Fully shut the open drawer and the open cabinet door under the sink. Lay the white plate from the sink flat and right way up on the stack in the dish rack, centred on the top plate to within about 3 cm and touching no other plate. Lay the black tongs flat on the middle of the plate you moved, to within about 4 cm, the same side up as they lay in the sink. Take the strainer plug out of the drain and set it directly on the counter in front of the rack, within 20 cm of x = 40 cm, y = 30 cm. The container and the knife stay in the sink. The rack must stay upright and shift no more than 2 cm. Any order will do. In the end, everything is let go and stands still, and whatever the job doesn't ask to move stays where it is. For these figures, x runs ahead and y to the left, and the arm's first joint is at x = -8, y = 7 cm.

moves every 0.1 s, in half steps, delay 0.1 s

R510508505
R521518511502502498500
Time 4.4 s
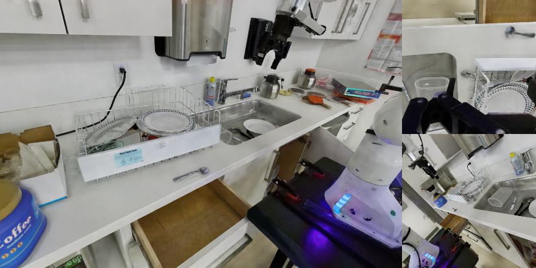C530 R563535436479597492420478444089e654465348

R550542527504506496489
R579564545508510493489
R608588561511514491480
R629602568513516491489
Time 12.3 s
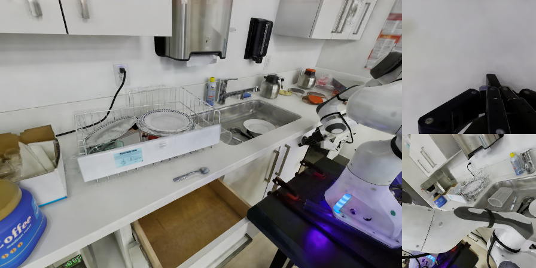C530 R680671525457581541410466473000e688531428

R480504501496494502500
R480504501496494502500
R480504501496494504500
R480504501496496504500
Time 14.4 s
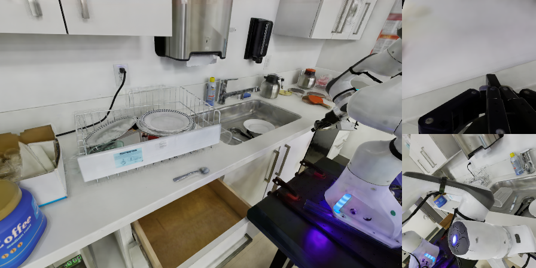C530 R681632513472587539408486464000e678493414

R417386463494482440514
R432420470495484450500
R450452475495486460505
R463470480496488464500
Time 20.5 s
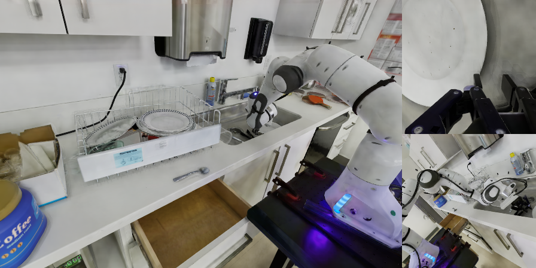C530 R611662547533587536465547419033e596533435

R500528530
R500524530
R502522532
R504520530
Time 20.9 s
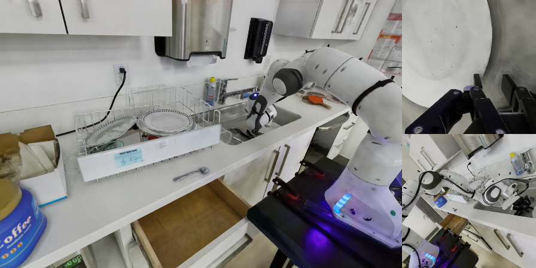C530 R612663549533587537465548419033e597535436

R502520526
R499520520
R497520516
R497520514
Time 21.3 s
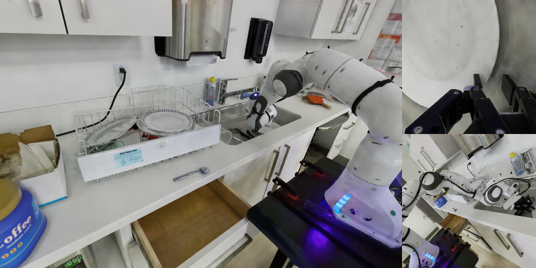C530 R612663551533587538465548420033e598537437

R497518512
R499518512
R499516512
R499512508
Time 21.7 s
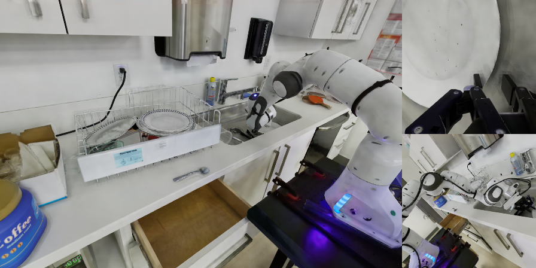C530 R612665551532587538465548420033e598538437

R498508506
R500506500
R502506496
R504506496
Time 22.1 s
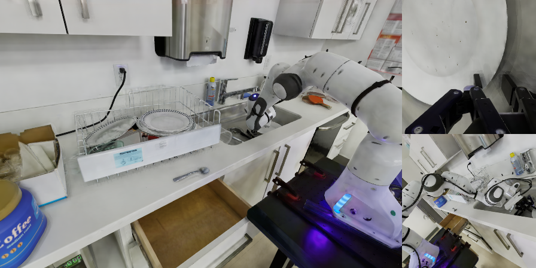C530 R612665553532586539465549420033e599540437

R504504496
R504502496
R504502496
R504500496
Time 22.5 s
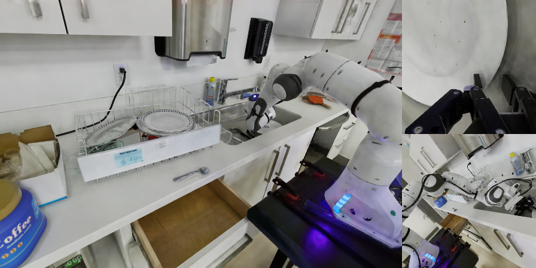C530 R612666553532586539465549420033e599540437

R502494494
R499486490
R495472484
R491458481500504500500
R490440471502514500500
R490424463506524500500
R499428460510538499500
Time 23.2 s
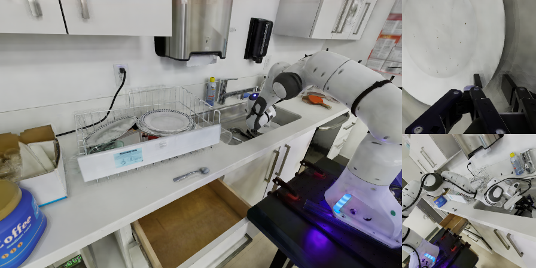C530 R612664552533586538462549422033e597538437

R511434461512548501500
R522462474512542501500
R531488488510532499500
R534506502508520499500
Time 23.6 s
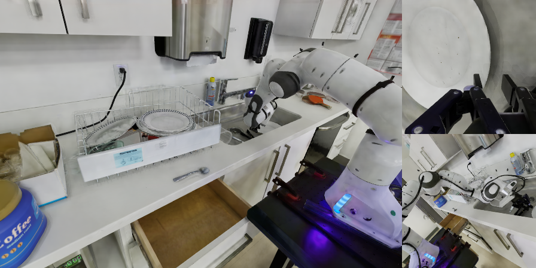C530 R612659548540585534446552434033e592536433

R531514514506510498500
R522516523506504498500
R514514529
R508508530
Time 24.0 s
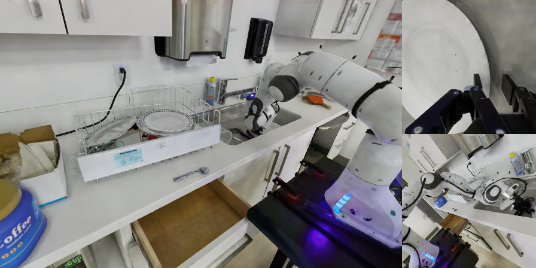C530 R617664547542585532442553438033e592539434

R506502530
R502498528
R504500524
R506500524
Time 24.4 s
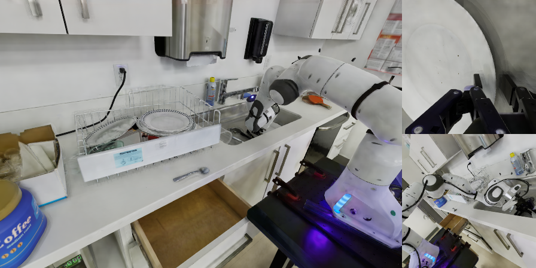C530 R619665550543584533442554439033e594542435

R507502522
R509502521
R509502521
R507502518
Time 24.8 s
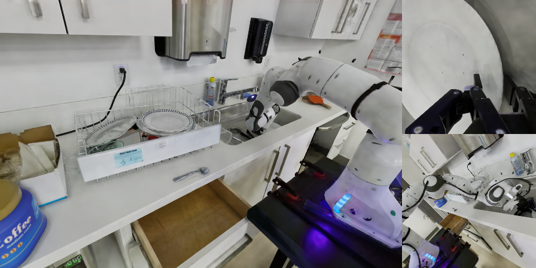C530 R620665552543584534441554440033e595543435

R503502514
R501502510
R501502508
R500502506
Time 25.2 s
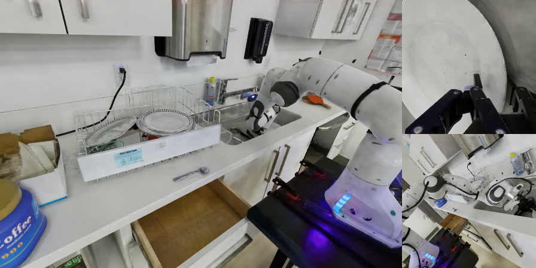C530 R621665553543584534441554440033e596544436

R500502506
R500502506
R500502506
R500504506500496500468
R500506506500496500468
R500506506500498500470
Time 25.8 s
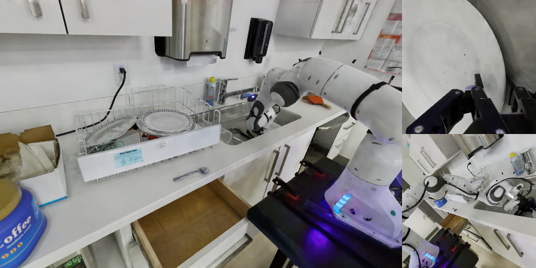C530 R621666553543584534441554440026e596544436

R500502506500498500478
R498502504500498500478
R498502502500498500478
hold
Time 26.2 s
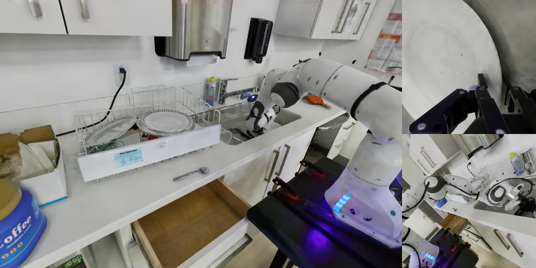C530 R621666553543584534441554440022e596545436

hold
R498492500
R498482500
R498464500
R498444500
R498426500
R498410496
R497404490496496498480
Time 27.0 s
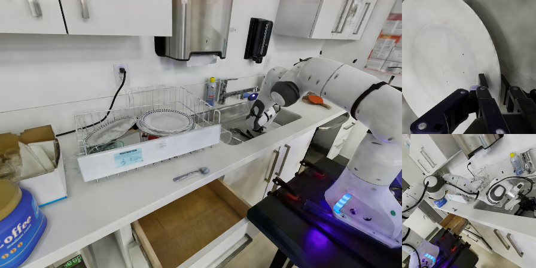C530 R621663555542584535441555441019e596543436

R497402484496496498482
R497402480496496496484
R496404476494496496486
R494406470494496496488
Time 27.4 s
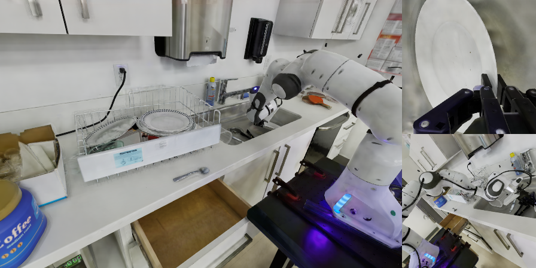C530 R621653557542583536440555441012e596536436

R494406468494496496489
R487386459500494494490
R479364447501492490492
R465340430507490488493
